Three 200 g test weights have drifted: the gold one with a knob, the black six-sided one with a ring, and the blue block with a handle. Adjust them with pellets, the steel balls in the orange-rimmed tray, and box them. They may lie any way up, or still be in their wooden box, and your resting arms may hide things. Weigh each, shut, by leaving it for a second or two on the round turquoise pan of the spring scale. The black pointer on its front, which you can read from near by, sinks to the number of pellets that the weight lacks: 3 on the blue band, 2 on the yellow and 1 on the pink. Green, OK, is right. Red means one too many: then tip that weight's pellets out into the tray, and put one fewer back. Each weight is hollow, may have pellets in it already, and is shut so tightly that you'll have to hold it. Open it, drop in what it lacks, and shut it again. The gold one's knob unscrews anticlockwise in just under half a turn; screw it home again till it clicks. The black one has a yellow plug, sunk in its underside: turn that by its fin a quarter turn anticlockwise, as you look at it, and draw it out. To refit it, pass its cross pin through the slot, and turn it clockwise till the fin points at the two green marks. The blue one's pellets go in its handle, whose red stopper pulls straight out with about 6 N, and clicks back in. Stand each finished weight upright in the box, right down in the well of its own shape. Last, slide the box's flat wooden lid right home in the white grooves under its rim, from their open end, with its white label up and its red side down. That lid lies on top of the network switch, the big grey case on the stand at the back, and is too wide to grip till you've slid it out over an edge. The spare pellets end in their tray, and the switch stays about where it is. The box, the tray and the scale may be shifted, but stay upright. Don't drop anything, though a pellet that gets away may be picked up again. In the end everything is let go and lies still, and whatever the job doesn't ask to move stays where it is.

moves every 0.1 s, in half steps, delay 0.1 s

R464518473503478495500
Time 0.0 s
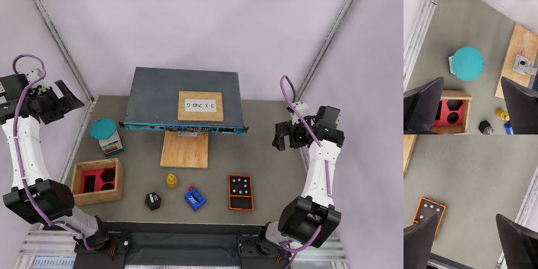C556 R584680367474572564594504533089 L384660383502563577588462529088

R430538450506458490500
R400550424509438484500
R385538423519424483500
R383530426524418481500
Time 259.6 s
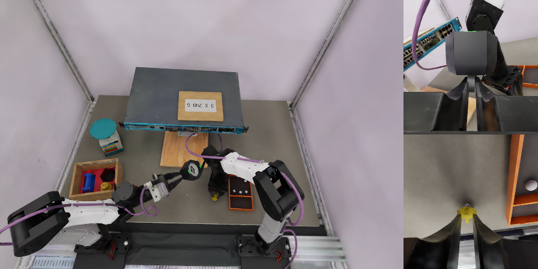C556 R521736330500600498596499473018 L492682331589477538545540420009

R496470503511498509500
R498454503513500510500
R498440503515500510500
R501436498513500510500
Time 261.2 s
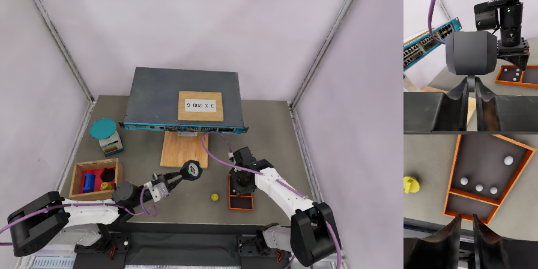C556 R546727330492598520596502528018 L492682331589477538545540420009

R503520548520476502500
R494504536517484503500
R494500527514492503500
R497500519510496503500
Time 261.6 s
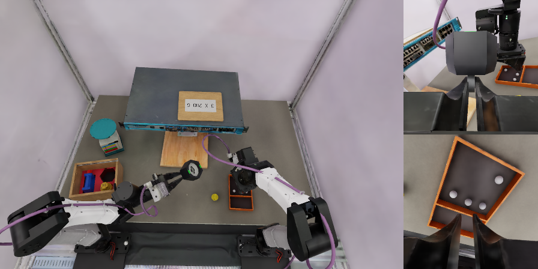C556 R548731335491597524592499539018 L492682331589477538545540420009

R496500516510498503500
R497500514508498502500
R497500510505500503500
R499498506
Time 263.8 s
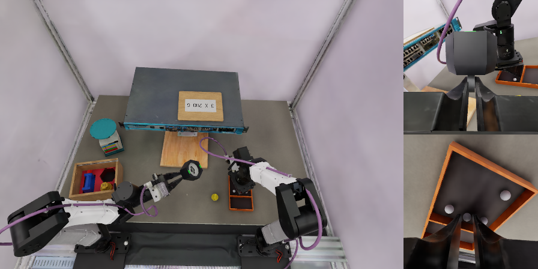C556 R548739335493599514591500541018 L492682331589477538545540420009

R499498511
R499498511
R498498508
R499498506
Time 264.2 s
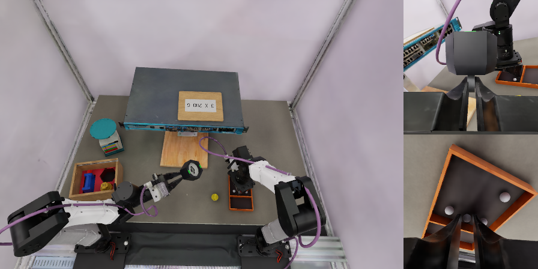C556 R548739336493599513591501541018 L492682331589477538545540420009

R499498506
R500498504
R498498503
hold
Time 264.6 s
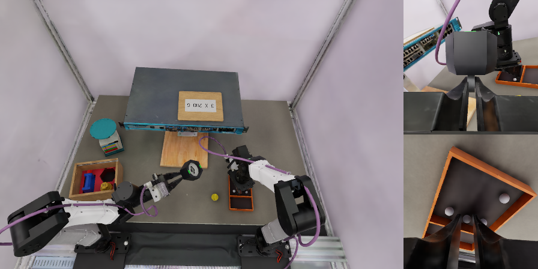C556 R548739336493599513591501541018 L492682331589477538545540420009

hold
R499498502502500501489
R501498503500500500489
R500498500500500500493
hold
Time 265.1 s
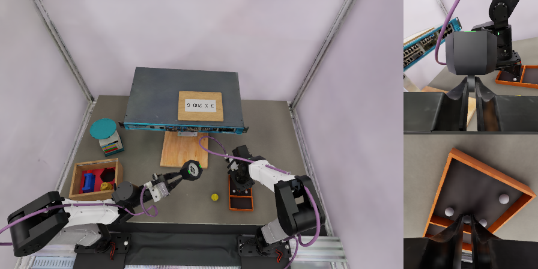C556 R548739337493599514591501541011 L492682331589477538545540420009

hold
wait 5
R499470497511498504500
R497442496525498509500
R484410484532488513500
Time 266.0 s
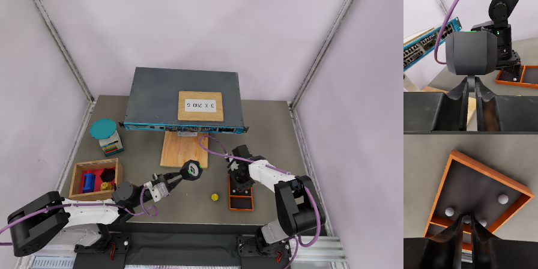C556 R548737337493598516591500541011 L492682331589477538545540420009

R474396465531478515500
R459394443516468516500
R450396433506464517500
R441382446500466521500
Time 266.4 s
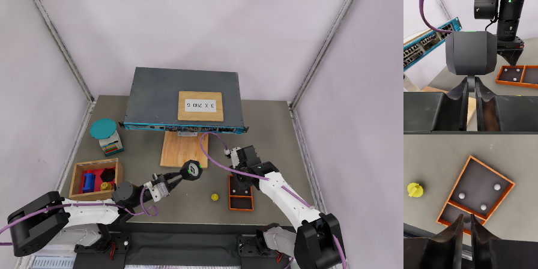C556 R543719336482592535588498548011 L492682331589477538545540420009

R432368462499470527500
R432362469497472530500
R435364469494474531500
R436368467493472533500
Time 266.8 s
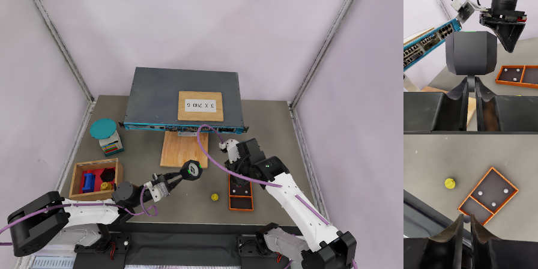C556 R534697334466587537580506560011 L492682331589477538545540420009

R433370465491472534500
R420376467491470534500
R407382469491470532500
R400414474491472529500
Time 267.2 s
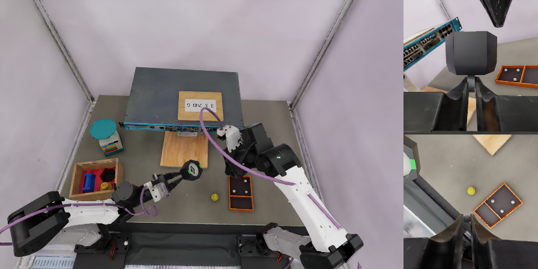C556 R524675332449579534570516569011 L492682331589477538545540420009

R399442480490478526500
R415470487488484521500
R419482494490488517500
R421482502497490519500
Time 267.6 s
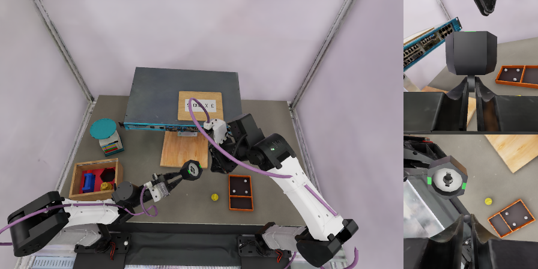C556 R511667330439575524560524576011 L492682331589477538545540420009

R428482506498492520500
R436488508501494519500
R446494511502496517500
R454494509503496515500
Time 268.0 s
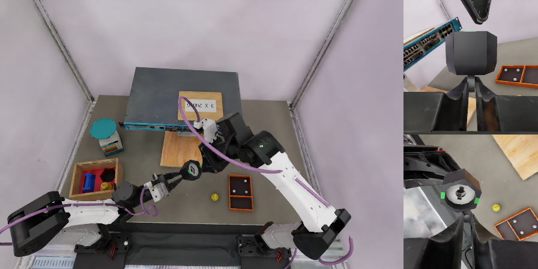C556 R504667330436574521557528577011 L492682331589477538545540420009

R460502505502496513500
R465512506500496509500
R469520503499496506500
R469526503497496505500
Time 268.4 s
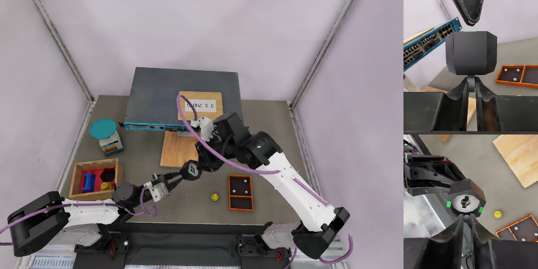C556 R501666331433571522556529578011 L492682331589477538545540420009

R470526504
R470526504
R475522504
R477518504
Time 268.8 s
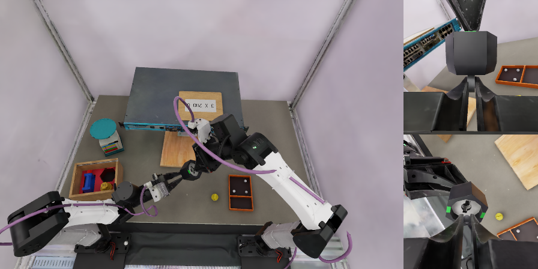C556 R499669331433571521555530578011 L492682331589477538545540420009

R482514504
R482512504
R483512502
R486514501
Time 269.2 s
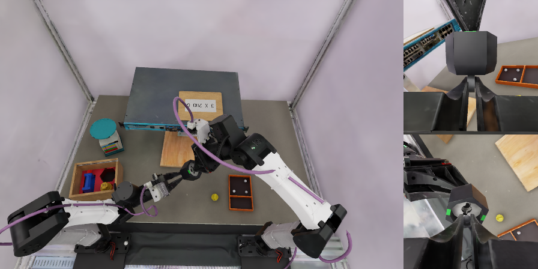C556 R498669331432570521555530578011 L492682331589477538545540420009

R487512502
R490506501
R493498501
R497496498
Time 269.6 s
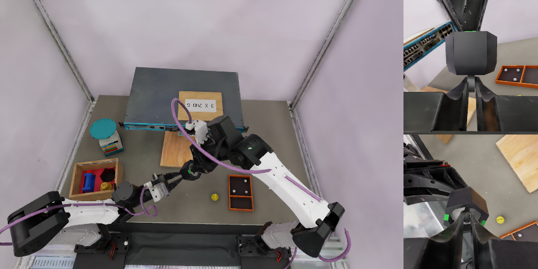C556 R496671331432570521555530578011 L492682331589477538545540420009

R499498497
R500500496
hold
hold
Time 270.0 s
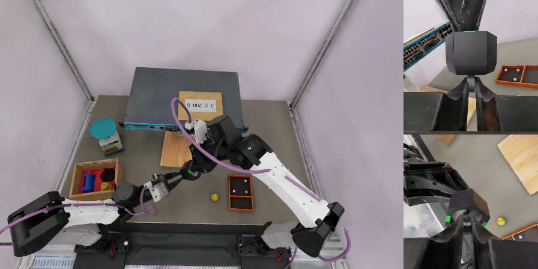C556 R496671331431570520554531578011 L492682331589477538545540420009

hold
R503500499501500498509
R503498499501500498509
R503500499501500498508
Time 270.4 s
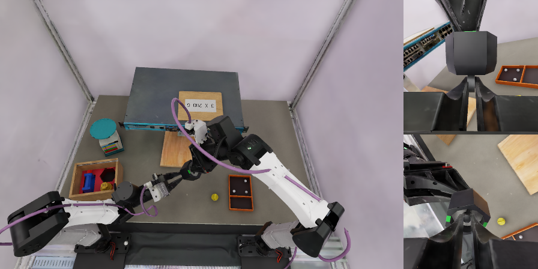C556 R496671331431570520554531578014 L492682331589477538545540420009

hold
hold
hold
hold
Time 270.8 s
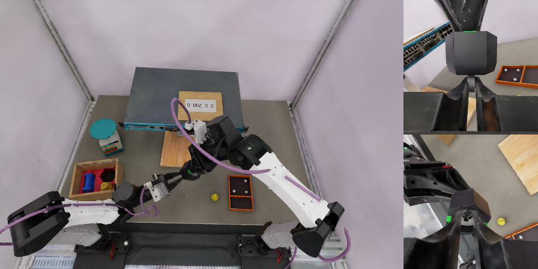C556 R496671331431570520554531578018 L492682331589477538545540420009

hold
hold
hold
hold
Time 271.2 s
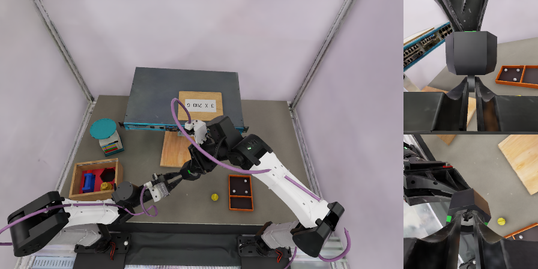C556 R496671331431570520554531578018 L492682331589477538545540420009

hold
hold
hold
hold
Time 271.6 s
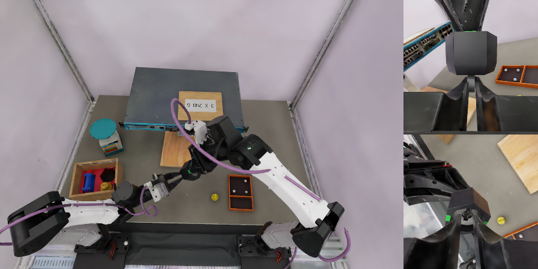C556 R496671331432570520554531578018 L492682331589477538545540420009

hold
R513478498
R525460496
R549454490497506501500
R565454486494512499500
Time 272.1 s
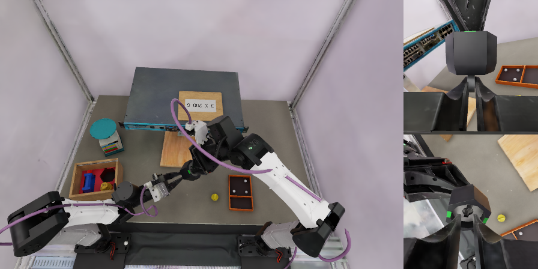C556 R497669330432571519555530578018 L492682331589477538545540420009

R594484474482524495500
R609504460474532490500
R607548456465542490500
R599594454458552488500
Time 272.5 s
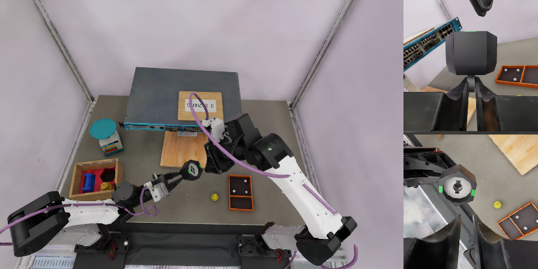C556 R510665328437573525564532570018 L492682331589477538545540420009

R571642466453556485500
R547656485453560485500
R528654504460564489500
R522650519467568493500
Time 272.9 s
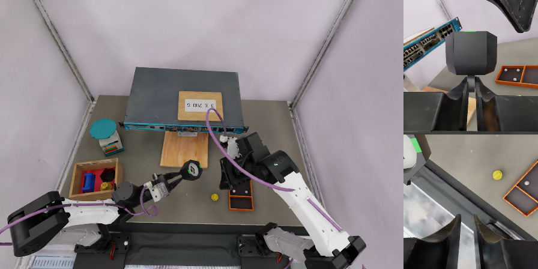C556 R523685320450584521581538544018 L492682331589477538545540420009

R515646527471572486500
R508640534472572480500
R485632551473570467500
R470634563470566456500
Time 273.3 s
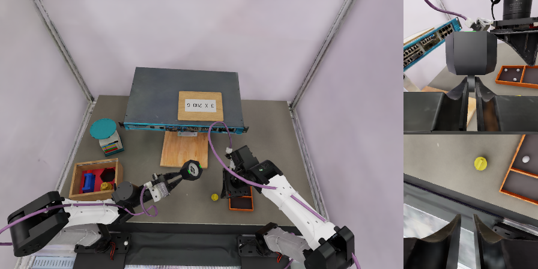C556 R526708320465592517594534510018 L492682331589477538545540420009

R465620563473558458500
R472604562478556461500
R481550558497542480500
R486514545505528491500
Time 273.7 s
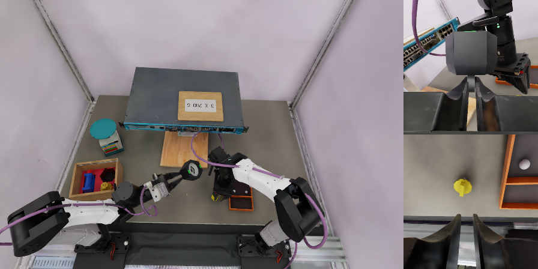C556 R522728326491600503598510483018 L492682331589477538545540420009

R494498527508516498500
R497494517505510498500
R498494515505508498500
R499494513504506497500
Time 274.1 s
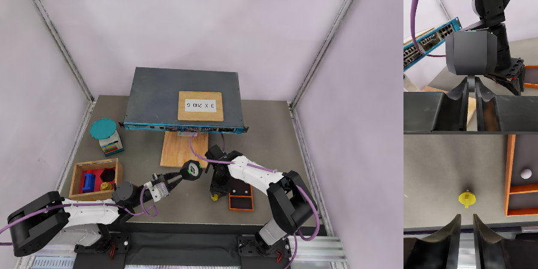C556 R521730329493600505597508476018 L492682331589477538545540420009

R499496511
R502498505
hold
R504504497
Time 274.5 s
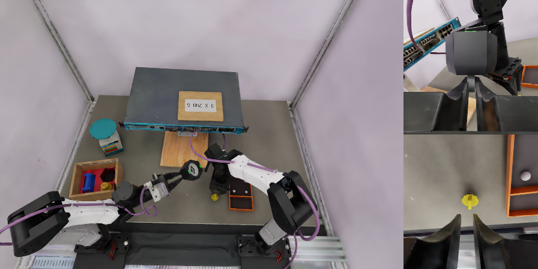C556 R521729331493600507596508474018 L492682331589477538545540420009

R503504495
R503502495
R503502495
R503502495
R502502497
R502502497
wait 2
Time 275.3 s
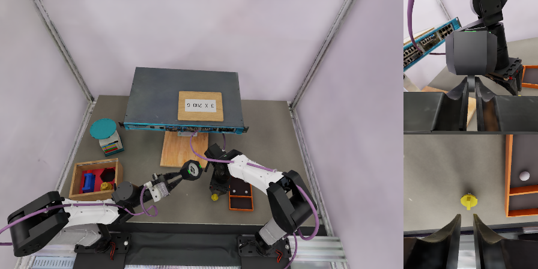C556 R521729330494600506596507474018 L492682331589477538545540420009

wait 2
R499510502498500499500
R501520503495502497500
R501520503495502497500
R500522504495502497500
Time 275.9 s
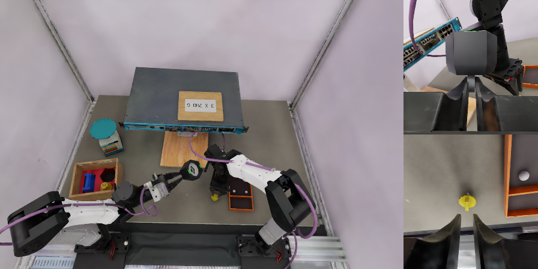C556 R521731330496600504596505474018 L492682331589477538545540420009

R496516507497502498500
R495516509497502498500
R495518509497502498500
R497518510497502498500
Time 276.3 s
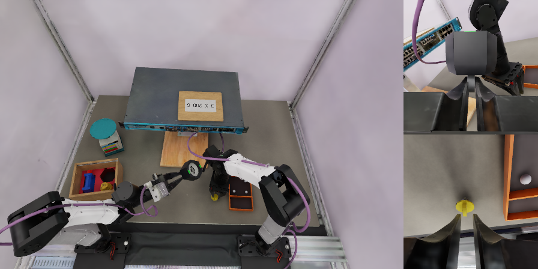C556 R522734329499600500596501474018 L492682331589477538545540420009

R497518510497502498500
R495512509
R495506509
R495502509
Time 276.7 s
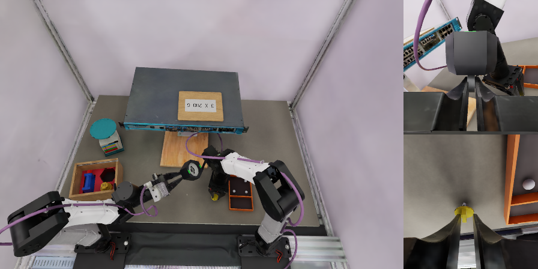C556 R522736329501600497596498474018 L492682331589477538545540420009

R497500510
R495500509
R495500509
R495500509
R496500507
R498500503
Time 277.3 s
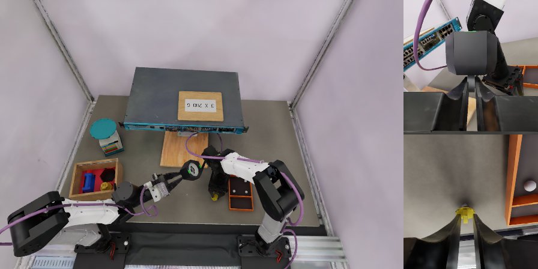C556 R521737330501600498596499474018 L492682331589477538545540420009

hold
hold
hold
hold
R501500498498502499482
